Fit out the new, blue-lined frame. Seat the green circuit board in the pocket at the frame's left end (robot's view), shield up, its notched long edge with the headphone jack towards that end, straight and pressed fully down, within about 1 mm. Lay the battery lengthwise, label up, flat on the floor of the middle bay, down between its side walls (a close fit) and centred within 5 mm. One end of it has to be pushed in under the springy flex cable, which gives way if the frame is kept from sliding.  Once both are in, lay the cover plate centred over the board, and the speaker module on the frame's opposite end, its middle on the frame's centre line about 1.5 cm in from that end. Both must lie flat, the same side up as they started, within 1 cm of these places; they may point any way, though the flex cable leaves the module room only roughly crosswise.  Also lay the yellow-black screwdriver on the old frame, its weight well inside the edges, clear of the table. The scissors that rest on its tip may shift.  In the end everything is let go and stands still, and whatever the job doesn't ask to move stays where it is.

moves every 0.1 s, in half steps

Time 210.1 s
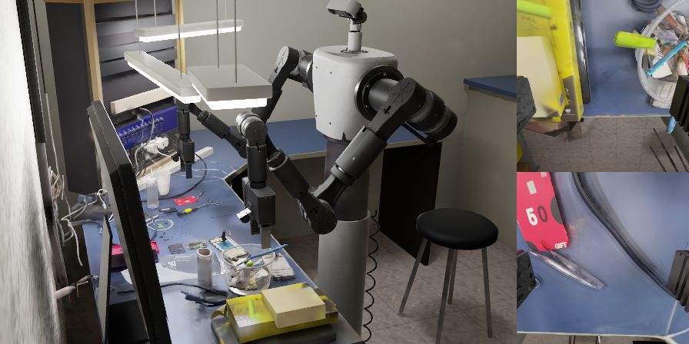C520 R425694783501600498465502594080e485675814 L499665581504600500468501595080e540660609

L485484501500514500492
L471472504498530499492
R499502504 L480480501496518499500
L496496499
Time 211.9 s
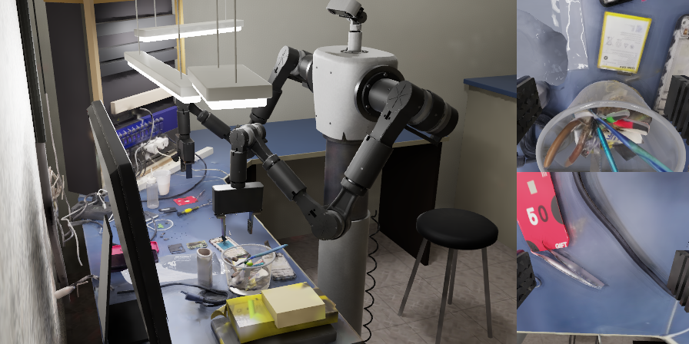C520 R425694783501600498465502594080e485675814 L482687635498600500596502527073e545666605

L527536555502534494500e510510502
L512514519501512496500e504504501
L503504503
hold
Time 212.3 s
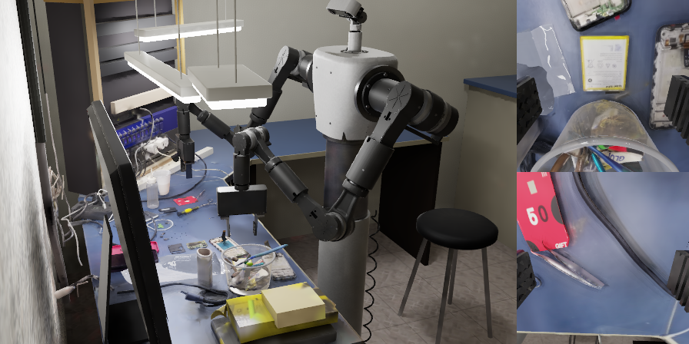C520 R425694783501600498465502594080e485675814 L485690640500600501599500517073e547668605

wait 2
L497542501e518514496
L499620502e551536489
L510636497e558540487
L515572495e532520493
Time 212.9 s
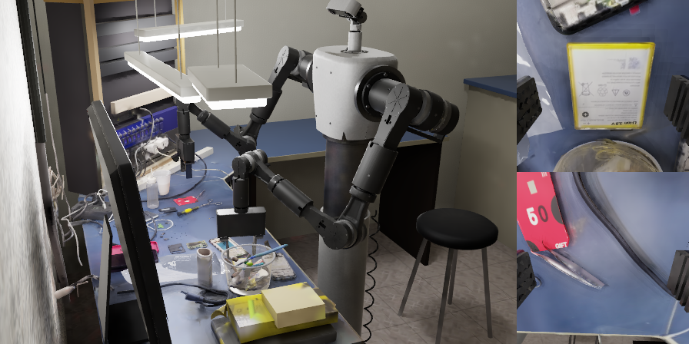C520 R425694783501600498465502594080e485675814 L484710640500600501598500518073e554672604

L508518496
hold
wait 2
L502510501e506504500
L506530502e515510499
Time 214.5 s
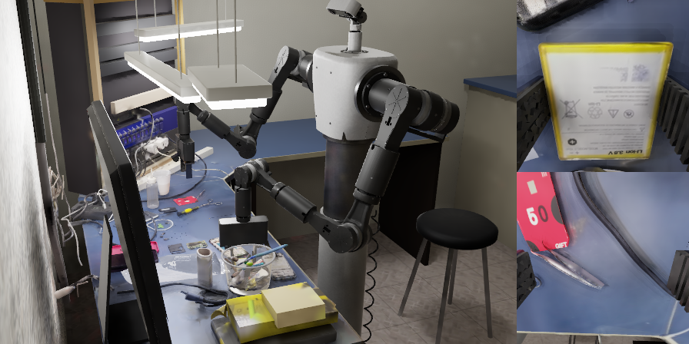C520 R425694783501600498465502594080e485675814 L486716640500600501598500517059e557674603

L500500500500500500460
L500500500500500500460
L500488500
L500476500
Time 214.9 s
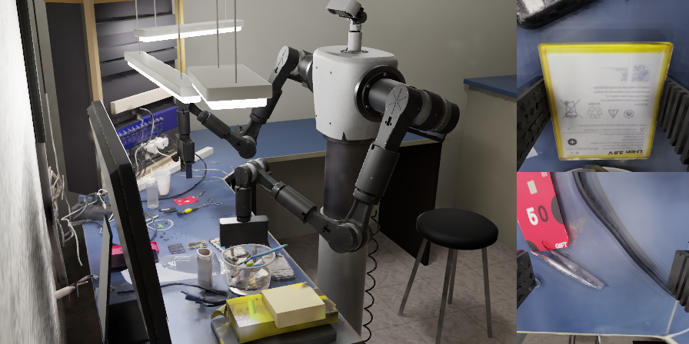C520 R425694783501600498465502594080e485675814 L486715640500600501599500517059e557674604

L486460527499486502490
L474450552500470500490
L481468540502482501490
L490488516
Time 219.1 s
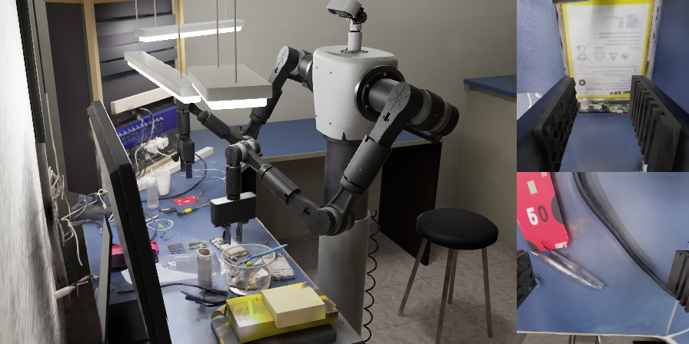C520 R425694783501600498465502594080e485675814 L479705657500600500586500551023e545669616

L537458439500498500469
L521476465502500501484
L504496489
hold
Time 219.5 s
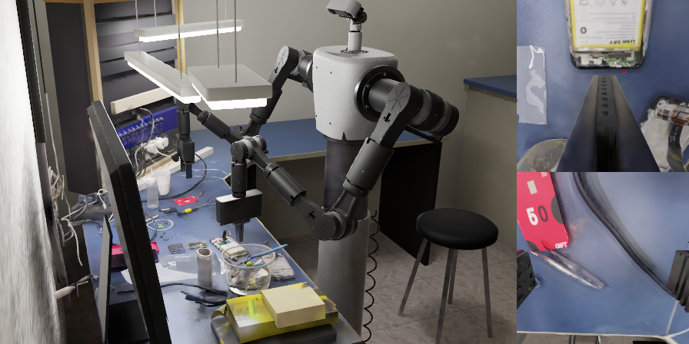C520 R425694783501600498465502594080e485675814 L482701651500600501585500552000e547670611

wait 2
L500526500e509506499
L500574500e525518494
L505584498e531522492
L508544495e517512495
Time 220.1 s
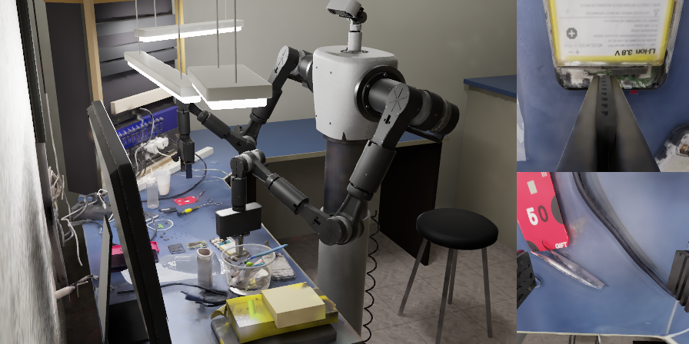C520 R425694783501600498465502594080e485675814 L482712651500600501585500552000e551672611

L503510497
hold
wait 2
R500502494498496499500e501500498
R503508475496486499500e503502491
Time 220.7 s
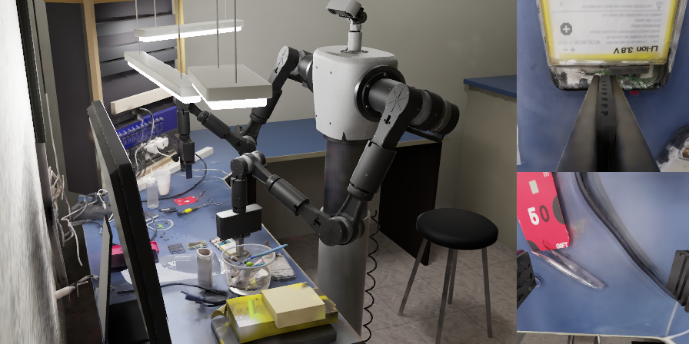C520 R425695782502600498462503592080e485675814 L483713651500600501585499552000e552673610

R505516451492474499500e507502481
R508522426487462500500e510504474
R513528407484450498500e511502466
R520530388479442499500e511502459
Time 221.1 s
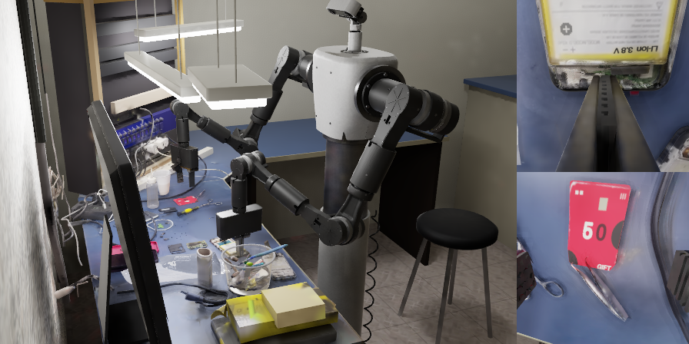C520 R427700766504599488434512574080e487676808 L483713651500600501585499552000e552673610

R528528372477438500500e513502454
R539528359474434501500e514500450
R548524352471432502500e517498449
R556518348469434503500e517498447
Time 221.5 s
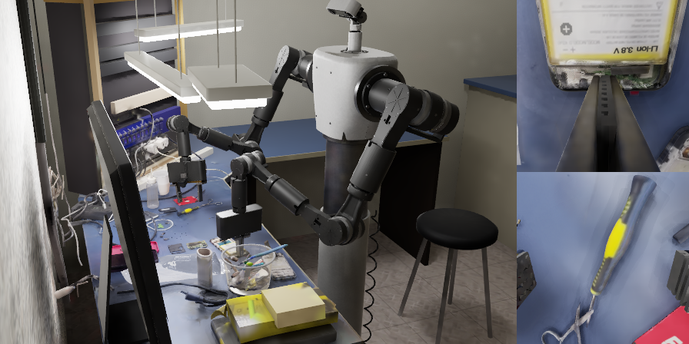C520 R434705739511596474408520534080e490676800 L483713651500600501585499552000e552673610

R564512349466436505500e519496447
R571506353468438507500e519496449
R573500361467442509500e518494451
R572496373469448508500e517492455
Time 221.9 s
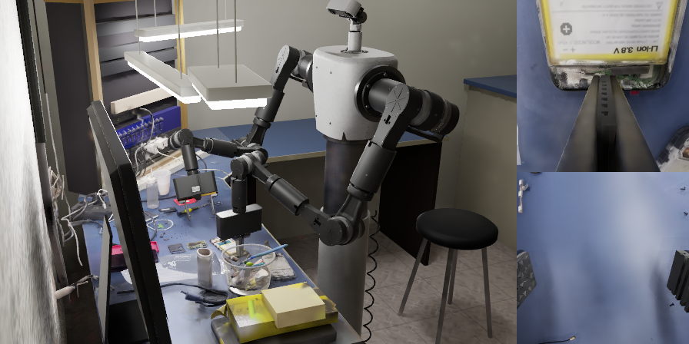C520 R449707705523587456404514478080e494675788 L483713651500600501585499552000e552673610

R570494390472454507500e515492459
R562492406474462507500e515494465
R554492424480472508500e512494473
R542492445485478505500e508494479
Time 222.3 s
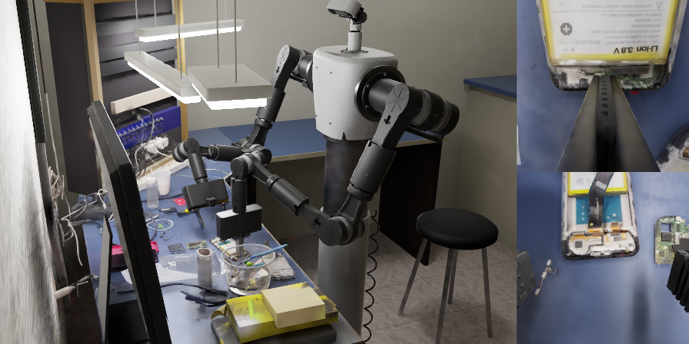C520 R461705686531580448413502452080e497674782 L483713651500600501585499552000e552673610

R524494470491488501500e505496487
R508498490e502498494
hold
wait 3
R506514489e506502496
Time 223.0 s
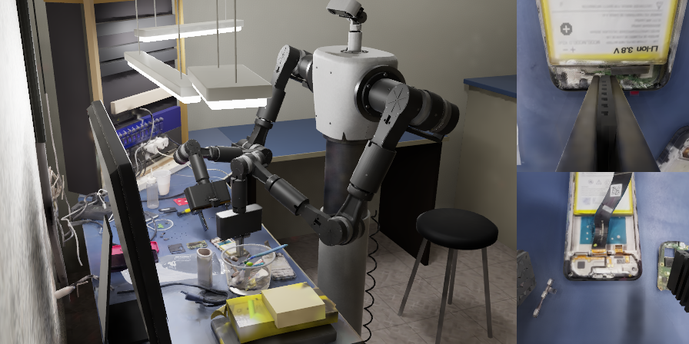C520 R463705683532579447414500449080e498673780 L483713651500600501585499552000e552673610

R520542475e518504492
R526546475e521506491
R517524489e510502495
R505504498
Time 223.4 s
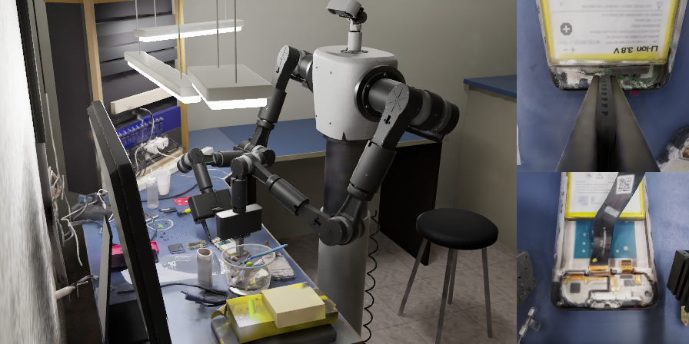C520 R466711679532578447414500449080e500674779 L483713651500600501585499552000e552673610

hold
hold
hold
R497502501500498500460
R497502501502498501460
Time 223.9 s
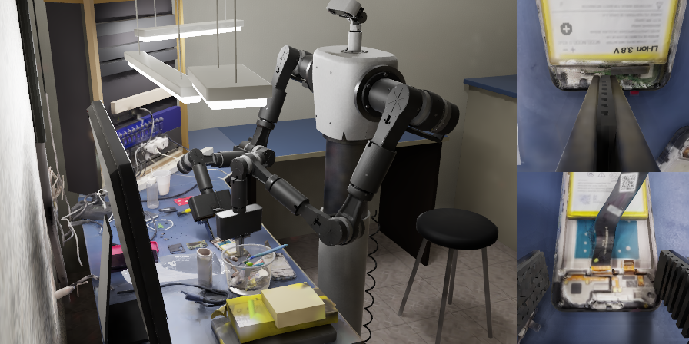C520 R467712679532579447415500448054e500674779 L483713651500600501585499552000e552673610

R497500503502500501477
R497498501499500502495
R497500501e489500513
R497502503e484498513
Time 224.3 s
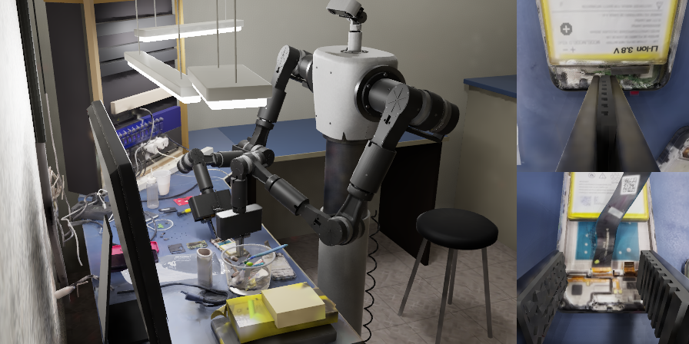C520 R467711679532579447415500448042e499674780 L483713651500600501585499552000e552673610

R493504506
R497502503
R499502502
R499504502
R500506500
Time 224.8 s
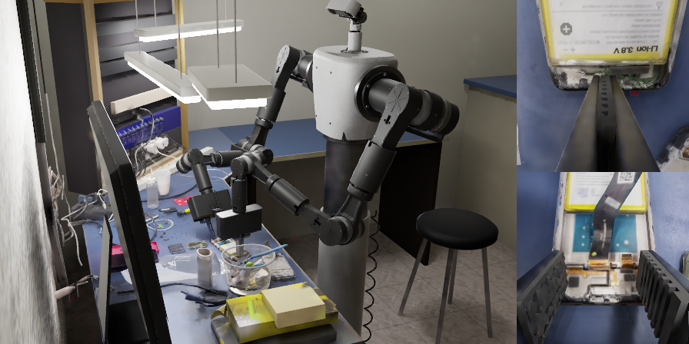C520 R466712680532579447415500448042e498674781 L483713651500600501585499552000e552673610

R500504500
R500504500e490498509
R500506500e488498510
R500500500
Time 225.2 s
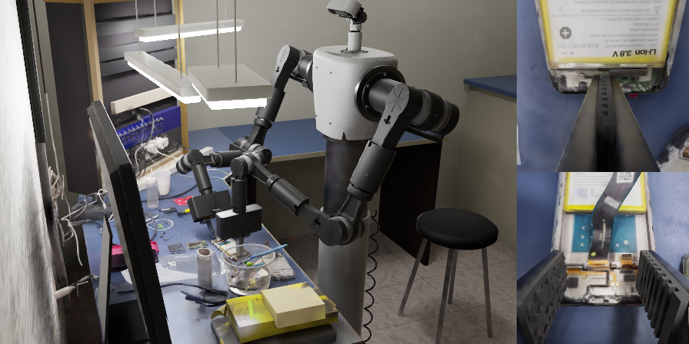C520 R466712679532579447415500448041e497674782 L483713651500600501585499552000e552673610

R500500500
hold
hold
R499502502
R499504502
R499504502
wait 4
L500504506
L498508512
L493506514
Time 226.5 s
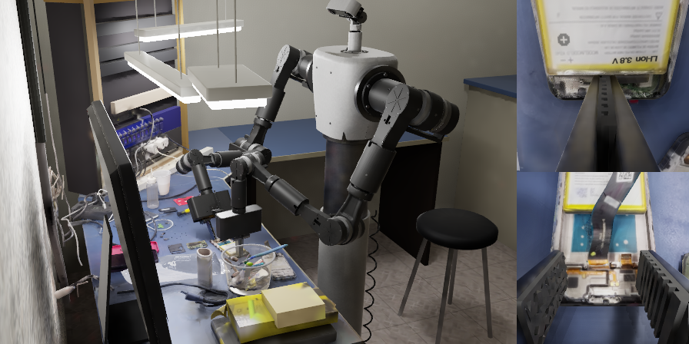C520 R466712679532579447415500448041e497673782 L482714652500600501585500552000e551673611

L490502516
L491498512
L500500500
L500500500
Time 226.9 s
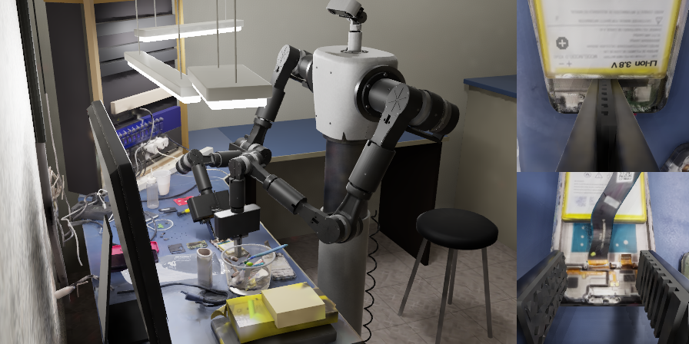C520 R466712679532579447415499448041e497673782 L481714654500600501585500552000e550672613

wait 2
L501500498
L501500496
L503502497
L503502497
L504500495
L504502495
L503502497
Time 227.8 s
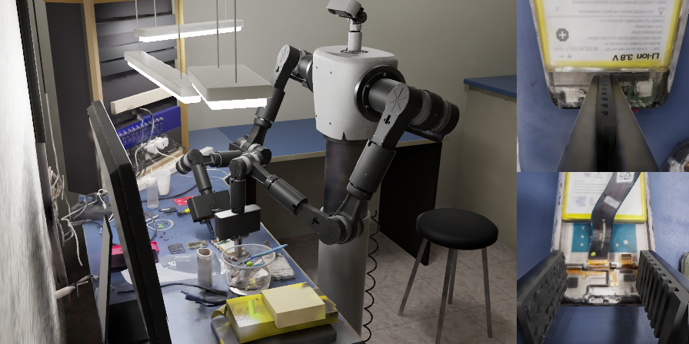C520 R466712679532579447415499448041e497673782 L481714653500600501585500552000e551673612

L503502497e507506509
Le505506508
hold
hold
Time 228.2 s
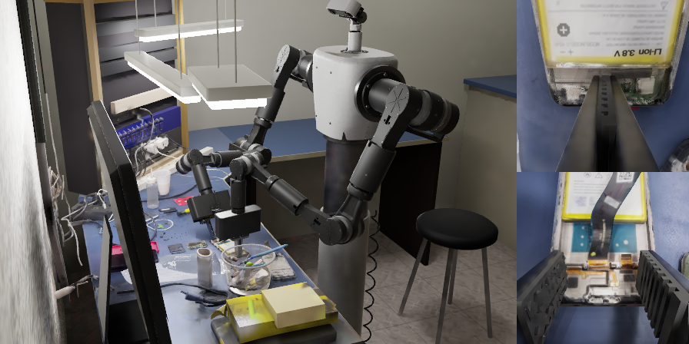C520 R466712679532579447415499448041e497673782 L481714652499600501585500552000e552673613

hold
L496496505
L493494512
L490496516
L490498516
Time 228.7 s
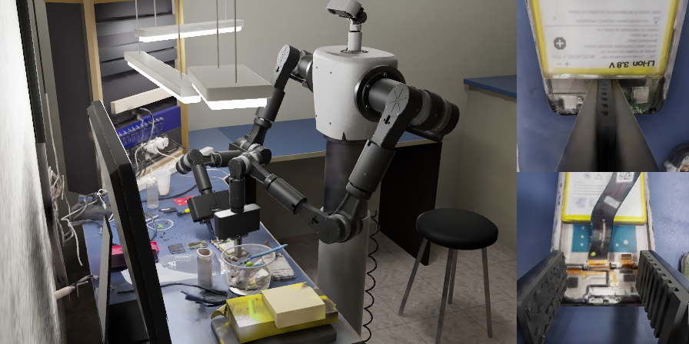C520 R466712679532579447415499448041e497673782 L481714655500600501585499552000e551673614

L491498512
L494500511
L494500511
L494500511
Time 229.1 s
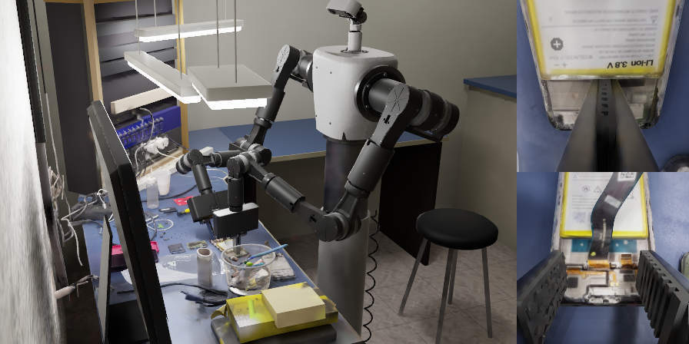C520 R466712679532579447415499448041e497673782 L480714657500600501586499552000e549672616

L493500508
L495500509
L495498509
L495498507
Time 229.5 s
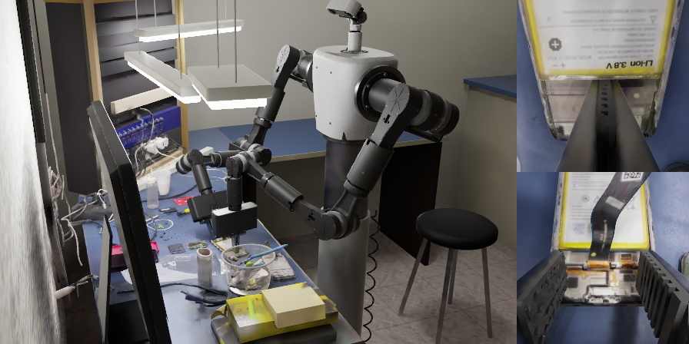C520 R466712679532579447415499448041e497673782 L479715659500600501586499552000e548672618

L495498507
L496498505
L496498505
L497500503
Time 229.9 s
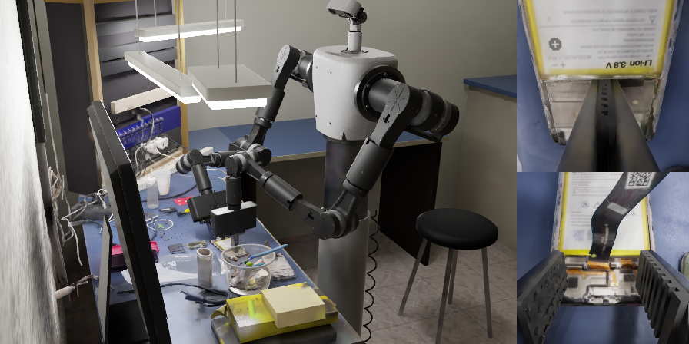C520 R466712679532579447415499448041e497673782 L478715660501600501586499552000e548671618

L496500505
L496498505
L497498503
L500500500
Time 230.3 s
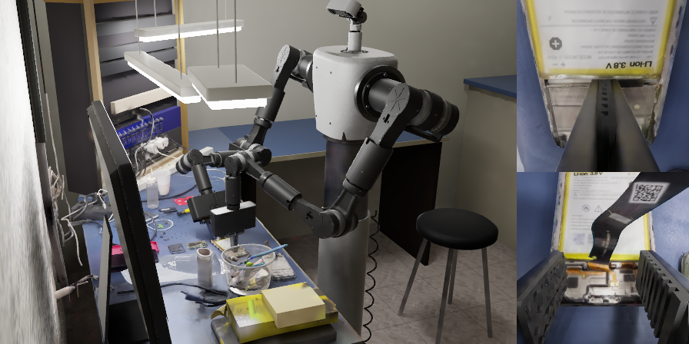C520 R466712679532579447415499448041e497673782 L478715660500600501585499552000e547671619

L503500497
L501500496
L501500496
L501500496
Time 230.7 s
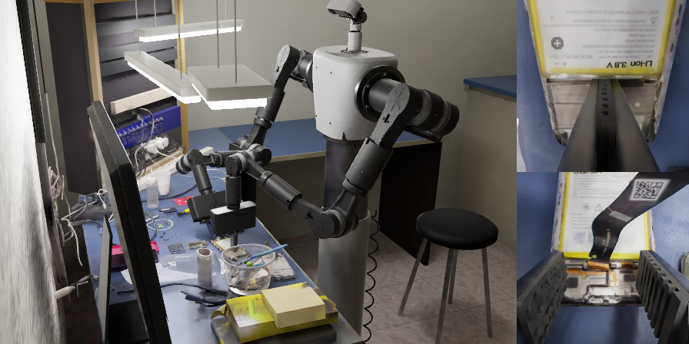C520 R466712679532579447415499448041e497673782 L478714660500600501585500552000e548671618

L504502495
L504502495
L501502496
hold
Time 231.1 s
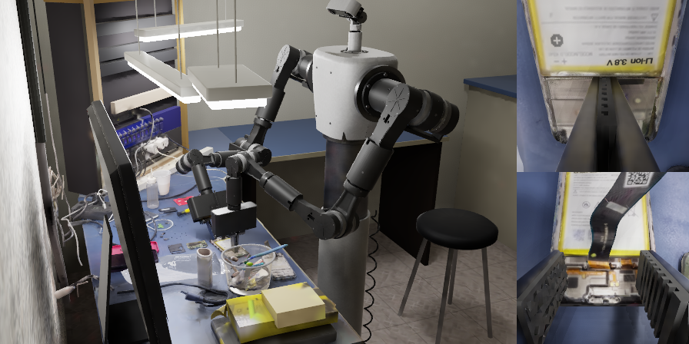C520 R466712679532579447415499448041e496673783 L478714659500600501585500552000e548672618

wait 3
R496488505 L500486500
R495476509 L500474500
R492482510502500501533 L492476499500502500536
R491488507501502503533 L480478497500506500536
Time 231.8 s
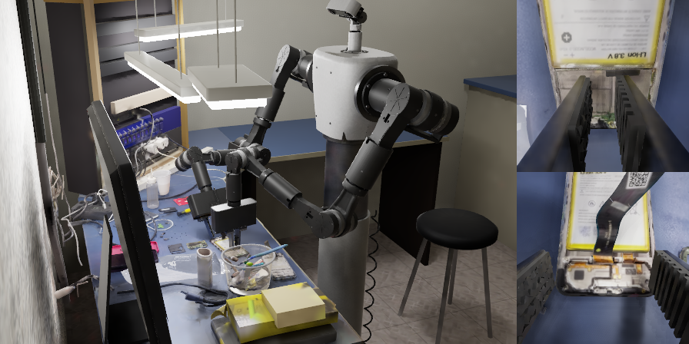C520 R465710681532579448415500448066e496673783 L478711659500600501586499551024e546670618

R491490507502502505517 L475478497500506500522
R492492510 L476478495500506500500
R492492510503500503500 L476480495502506501500
R490492509 L478480496500504500500
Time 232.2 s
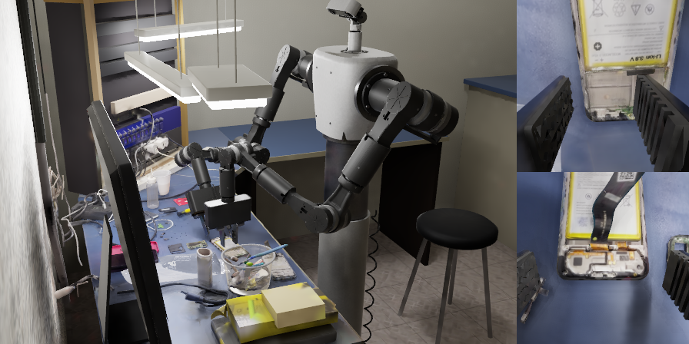C520 R463708683530581450414499448074e495673784 L473707658501600502588499547036e542666617

R492490505503500503500 L480482497500504500500e477476487
R494494504 L483486500e482480485
R496494505501500503500 L486488493499504502500
R495496507501502503500 L484488496
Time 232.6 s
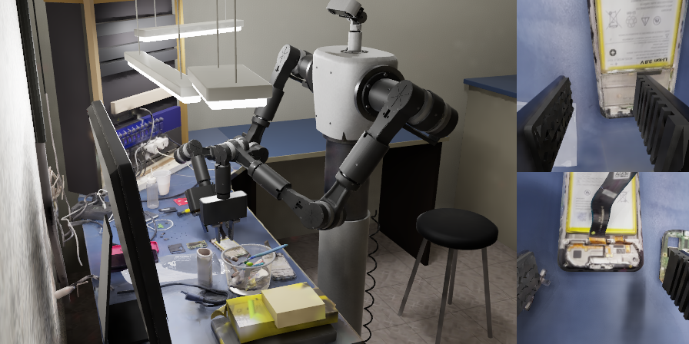C520 R462707684528583451414498448074e494673784 L470704658501600502590499544036e539663616

R494494504501502503500 L486488497500504500500
R496494505 L486488497
R496496505501500503500 L486488497500502500500
R494496504 L490490498500504500500
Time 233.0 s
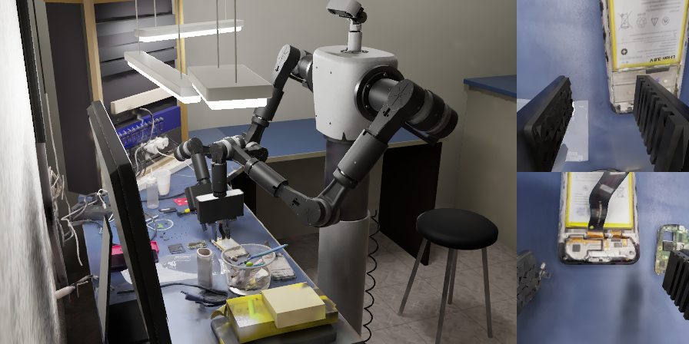C520 R461706685526583451414497449074e493673785 L468702657501600502591498542036e536660615

R497496503502500501500 L490490498
R497496503 L490492498e487484489
R497496501501500503500 L492492499500502500500e488484487
R497498501 L491492495
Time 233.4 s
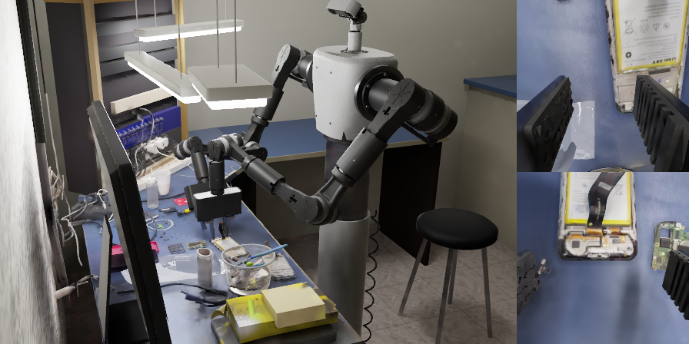C520 R461705686525584452414497449074e492672785 L466701657501600502591498541036e534658614

R497496501 L492494497
R499496504 L494494498500502500500
R499498504502500501500 L494494498
L494496500
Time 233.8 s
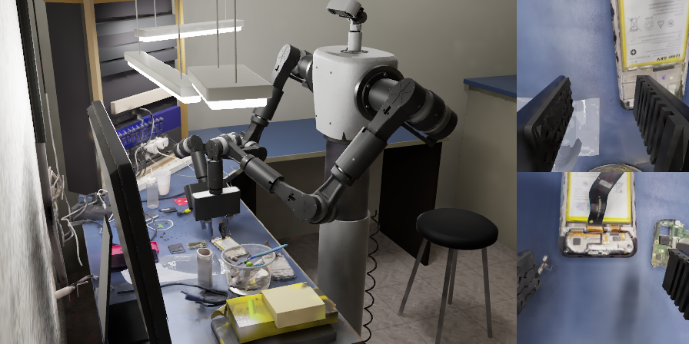C520 R461705687525585453414497449074e492672785 L465700657501600502592498540036e533657614

R497498501 L496496500
L496496499500502500500
R497498501 L496496499
R497498501501502503500 L496496500
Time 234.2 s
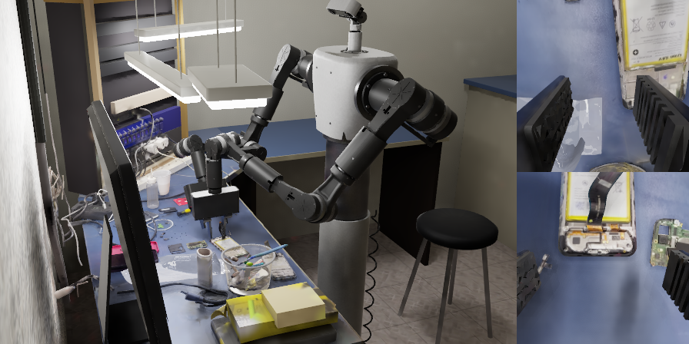C520 R460705687524585453414497449074e492672785 L464699656502600502592498539036e533656614

L496496500
R499498502 L496494500500502500500e493488491
L494494498e493488491
R497498501 L493494495
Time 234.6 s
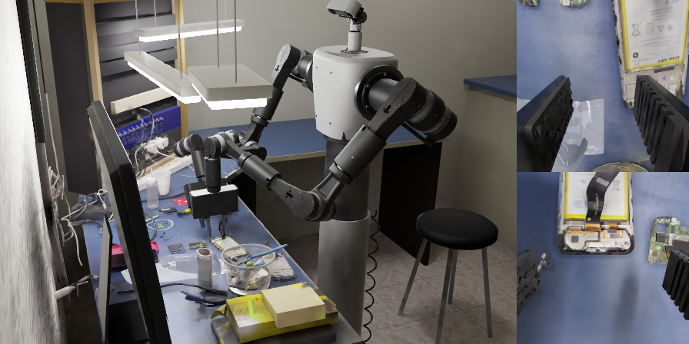C520 R460705687524585454414496449074e492672785 L464698657502600502593497538036e532655613

R499498502 L496496499
R499498504 L496496499500502500500
hold
hold
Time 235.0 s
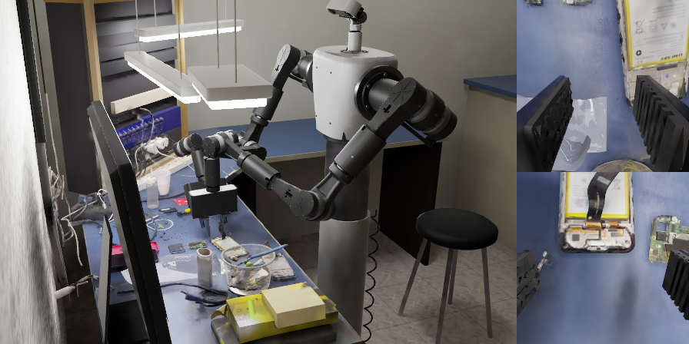C520 R460704687524585454414496449074e492672785 L463698656502600502593498537036e531654613

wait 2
R486502510505500504500e494496498
R449512534512504509500e488492498
R406518570520508516500e480490501
R377520604529512519500e473486503
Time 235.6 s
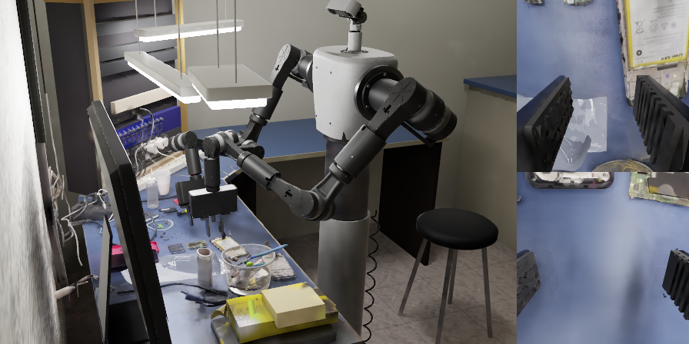C520 R446708699514592464413494452074e489670786 L463698656502600502593498537036e531654613

R363514629535516519500e467480503
R368504643537516516500e464478504
R384494647534516511500e467478503
R408488634532516505500e471480502
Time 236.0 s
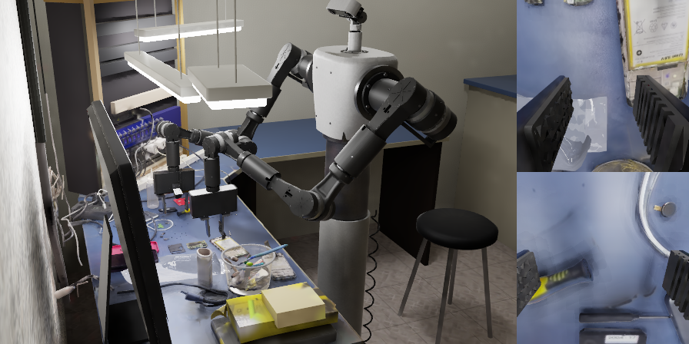C520 R420709729501600490408497461074e483667786 L463698656502600502593498537036e531654613

R435488606525514503500e475484504
R464490563514510503500e486490503
R487494523e495496502
R497498503
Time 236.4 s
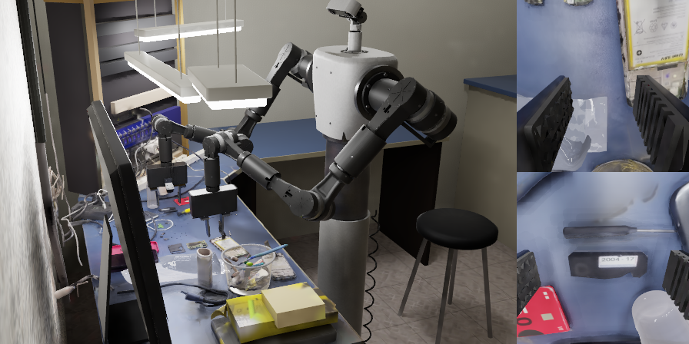C520 R413708741500600500406500466074e480665787 L463698656502600502593498537036e531654613

hold
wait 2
L492506510e493494506
L471520532e480480520
L452534555e465462538
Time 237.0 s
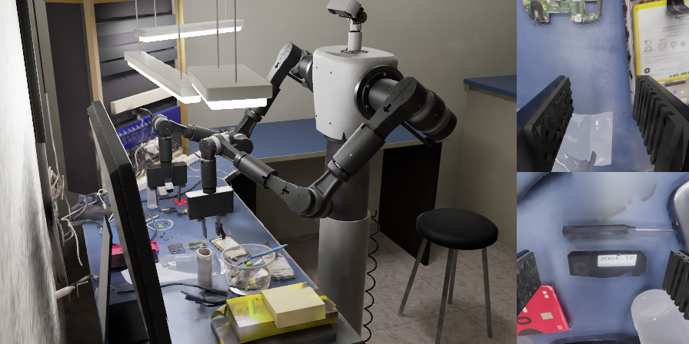C520 R413708741500600500406500466074e480665787 L459702661502600502593498538036e528651616

L441540561e458450551
L440538553497498501500e459446553
L449528541497496503500e466452547
L468514522e478466530
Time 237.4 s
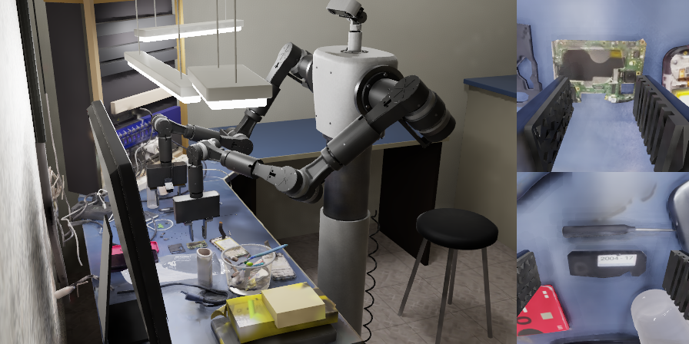C520 R413708741500600500406500466074e480665787 L447709671500600502592499539036e521642625

L488504508e491486512
hold
hold
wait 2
L501512496e503504499
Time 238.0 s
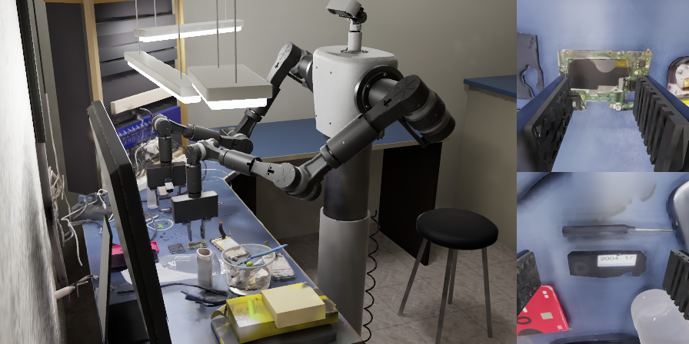C520 R413707741500600500406500466074e480665787 L446709672500600501592499539036e520640626

L503532492e507512498
L503536491e506512500
L504522495e504508500
L503506499
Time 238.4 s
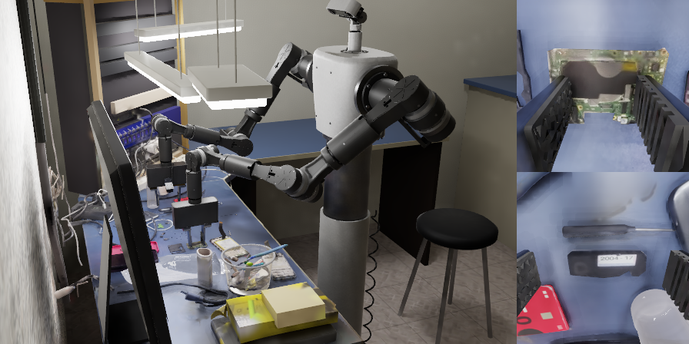C520 R413707741500600500406500466074e480665787 L447714671500600502592499539036e521642626

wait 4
L500504500
L500506500
L500506500e510516514
L499504508e509514522
